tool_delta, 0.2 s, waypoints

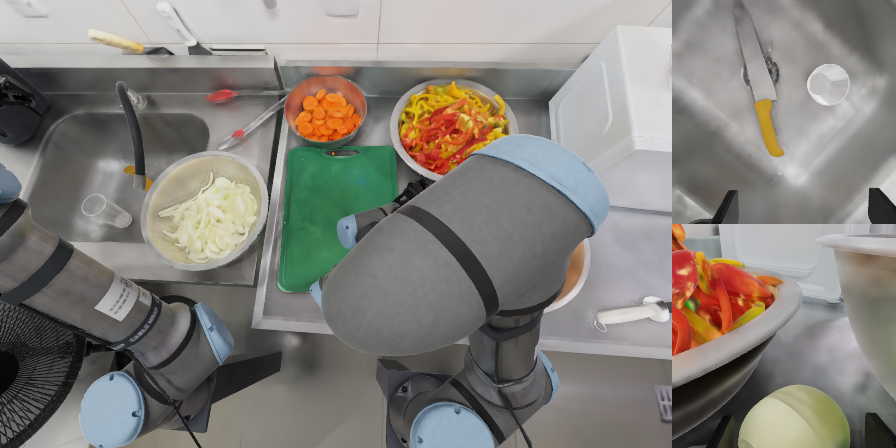R 258 796 336, 87 32 38, 40 0 -92, 87. L -795 613 482, 0 100 0, -79 0 -61, 88. Camera 1020, -5 94 33, 100 5 0

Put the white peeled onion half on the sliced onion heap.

R500500503500500500501 L500500500500500500500
